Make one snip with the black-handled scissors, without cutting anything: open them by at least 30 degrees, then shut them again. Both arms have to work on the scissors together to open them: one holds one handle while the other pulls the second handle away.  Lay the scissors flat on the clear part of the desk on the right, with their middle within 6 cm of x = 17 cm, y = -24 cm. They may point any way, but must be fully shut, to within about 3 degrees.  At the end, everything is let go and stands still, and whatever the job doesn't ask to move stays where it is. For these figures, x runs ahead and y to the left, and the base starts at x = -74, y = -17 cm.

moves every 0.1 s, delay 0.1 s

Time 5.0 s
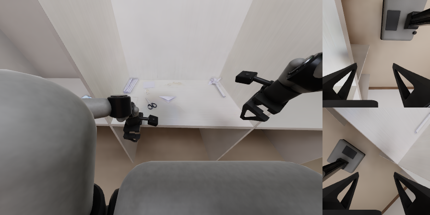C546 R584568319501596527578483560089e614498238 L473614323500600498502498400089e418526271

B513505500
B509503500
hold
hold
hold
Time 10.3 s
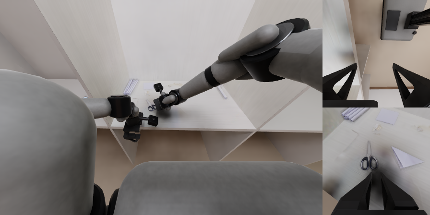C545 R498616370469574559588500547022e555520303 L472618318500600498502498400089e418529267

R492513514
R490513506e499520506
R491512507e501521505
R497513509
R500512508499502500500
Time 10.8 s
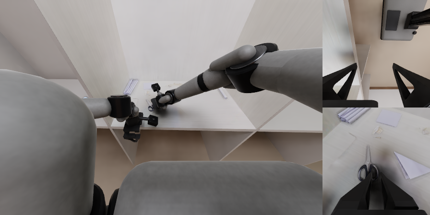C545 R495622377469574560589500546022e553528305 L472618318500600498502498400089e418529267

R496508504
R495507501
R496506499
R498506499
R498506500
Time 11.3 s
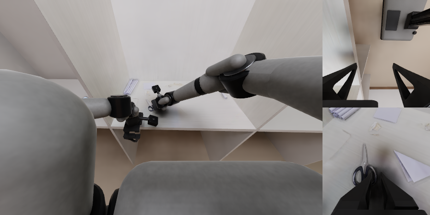C545 R494626378470574560589500545022e551532306 L472618318500600498502498400089e418529267

R499506501
R498506500
R498504499
R499502499500499500478
R499501500500499500478
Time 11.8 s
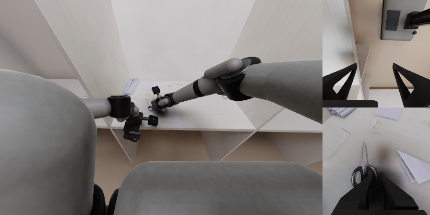C545 R494628378469574560589501545009e551534306 L472618318500600498502498400089e418529267

R500501500500500500491
R500501500500500500494
R500500499500500500495
R500500499500500499495
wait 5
R506495498500498500495 L508499507499502497492
R512491496500496500495 L516498514499503494492
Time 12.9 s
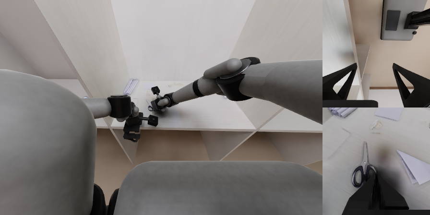C545 R493627377469574559589500546006e552533306 L472618319501600497501497400086e418530268

R521488495500493500495 L524496521499505491483
R528486498501492500495 L529497520497506489488
R525488499501493500495 L525498517497505491494e507504515
R523492498501493501495e524490496 L525499518498505491486e508504516
R523495495501491501495e525491496 L528496521498506490486
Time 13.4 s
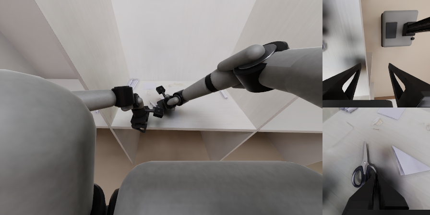C545 R503624374461575554581499559006e560526304 L484617328516598492492494400062e420534274

R527496494500492501495 L530494526499506489492
R527495494501491501495 L531496523498506488488
R527495494501490501495 L532501519497507487488
R526497494501492500495 L529500517497506489493
R527497494501491500495e526496492 L530500517497506488489
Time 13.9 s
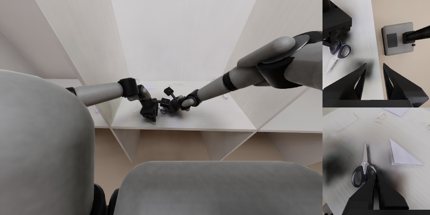C545 R515624370453575547571500571006e570522302 L497614341534594490482496402041e424540281

R527497492500489501495e530498491 L533501518496507487489
R526497495500493501495 L527502515497506489494
R524503494500494500495 L526503511497506489493
R516505492500493501495 L525503510497506489493
R515505493499494501495e519507495 L522504510497505490500
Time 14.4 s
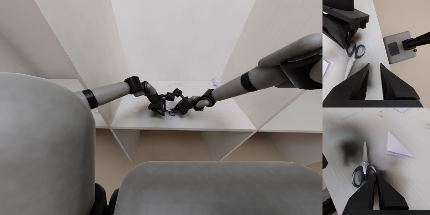C545 R525624366447574540560499580006e578521299 L508614349548586483472497404024e430549287

R514504497500496501495e519508495 L517503505498504493500
R510504498 L515503503498504494500
R505504498500498501495 L513503503499504494500
R504502499 L511505502499503494500
R505501501 L509505501498503496500
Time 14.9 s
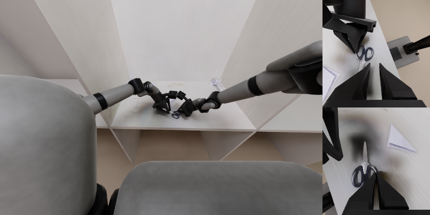C545 R529626364444574537554500584006e583523297 L516616352558579478465500406022e435556291

R506501501500499500495 L507504501498502497500
R506502500e510506497 L507501502500502497500
R506501501e511506497 L506501501500502497500
R505501500 L505503501499502497500
R503502499 L505503501499502497500
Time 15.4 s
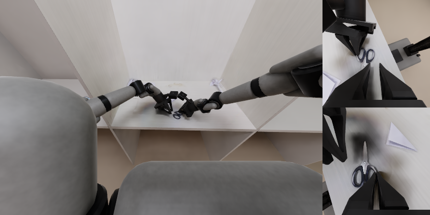C545 R532627364444574536553499585006e585525297 L518617353561576476463500407022e437559292

R501501499500499501495 L504502500
L503501500
R501501499
hold
hold
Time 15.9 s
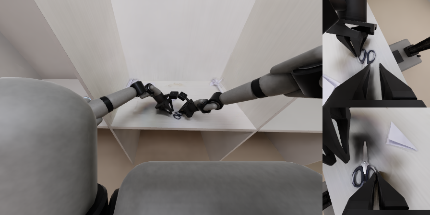C545 R532628364443574536553499585006e586525297 L519618353562574475462501408022e438560292

hold
hold
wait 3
L510506496
L518510494
L518509495
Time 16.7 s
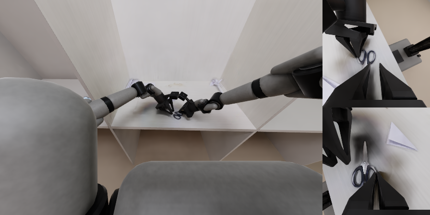C545 R532628364443574536553500585006e586525297 L522619353562574474461501408022e439561293

L514511495
L510512498500500500500
L509513497
L509511496
L507507497
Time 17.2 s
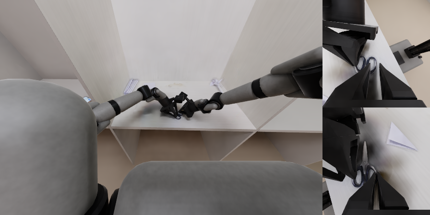C545 R532628364443574536553500585006e586525297 L527624351562574473460500408022e442564294

L504506499
L502507500
L502507500
L502507499
L502506500
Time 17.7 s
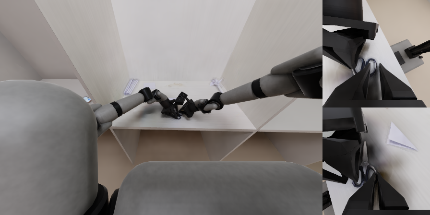C545 R532628364443574536553500585006e586525297 L528626351562574473460500408022e443566294

L502507500
L502505500
L502503499501500500478
L502502500501500500478
L502502500500499500491
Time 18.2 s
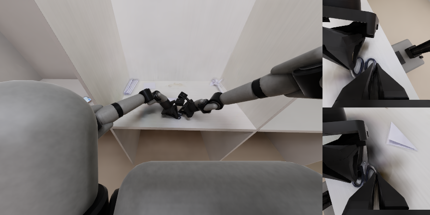C545 R532627364443574536553500585006e586525297 L528627351562574473459500409007e444566294

L501501501500499500494
L501501500500499500494
L501501500500499500494
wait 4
R500500502500494500495 L500500501
R499500504500488500495
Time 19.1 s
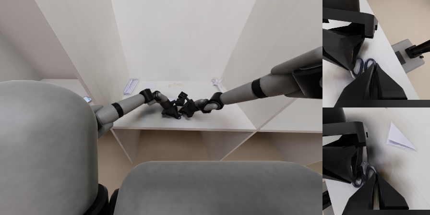C545 R532627364442574534551500586006e586526297 L529627351562574473459500409006e444567294

R498500507500483500495
R496500508500480499495 L498500500
R496501508501479499495 L498500500
R495501508501479500495 L498500500
R496501507501480500495 L498500500
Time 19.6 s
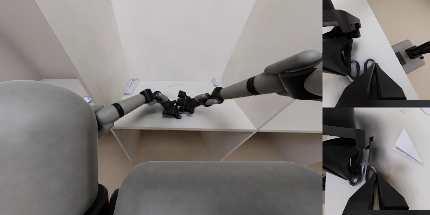C545 R531627368434574513519500598006e582529300 L529627351562574473460501408005e444567294

R496501506501482499495
R497501504501488499495
R497501504500490499495
R497500504500489500495
R497501504501488500495
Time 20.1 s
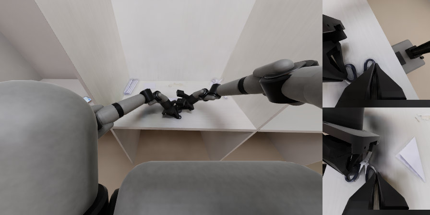C545 R529627369433574498498500600006e577535303 L529627351562574473460500408005e444567294

R499501502501492499495
R499501502501492499495
R498500503501490499495
R499501502500493499495
hold
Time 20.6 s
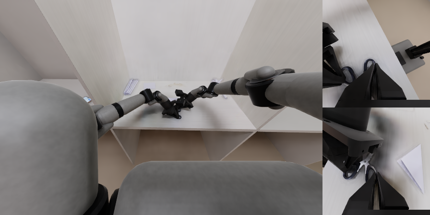C545 R528627371434574488482500598006e572540305 L529627351562574473460500408005e444567294

hold
hold
hold
R503501499501508500495 L500500500500498500495
R506501497501516500495 L501500501500496500495
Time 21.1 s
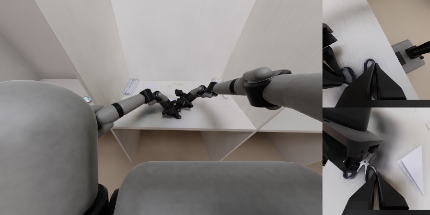C545 R527627371434574490484499599006e573538304 L529627351562574474461500408005e444566294

R508499495500520500495 L503500500500496500495
R510499494499520499495 L505500499500496499495
R510499493499520499495 L506501499500496499495
R509499493499520500495 L506501499500496499495
R508499492499519500495 L505501499500496499495
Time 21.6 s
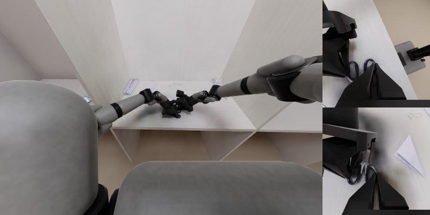C545 R529627368434574513518499598006e581531301 L529627352563574478468500405005e443566293

R508499492499519500495 L505501498500495499495
R507499492499520500495 L505501498500495499495
R507499492499520500495 L505501499500496499495
R504499494499512500495 L505500499500497499517
R501500496499504500495 L504500499500498499517
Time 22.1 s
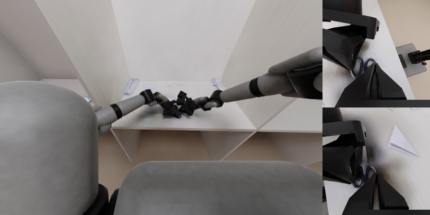C545 R532627366441574532546499589006e585526298 L530627352565574482474500404007e442567292

R499500497 L504500500500499499514
R500500498 L504499498
R500500498 L505498498
R500500498 L504499499
L503499499
